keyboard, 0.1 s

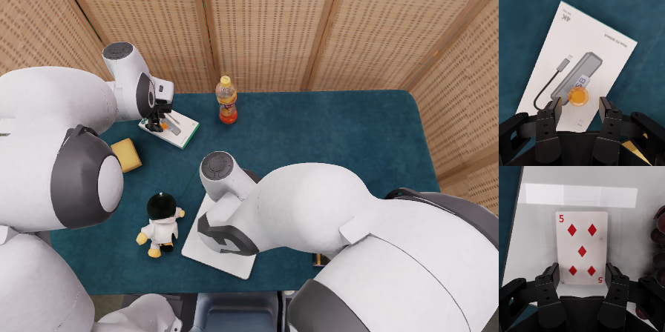R -65 850 201, -1 100 0, -2 0 -100, 52. L -300 813 471, 0 100 0, -2 0 -100, 46. Camera 878, 1 93 36, 100 -1 0

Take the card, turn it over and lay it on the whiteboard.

R> z14
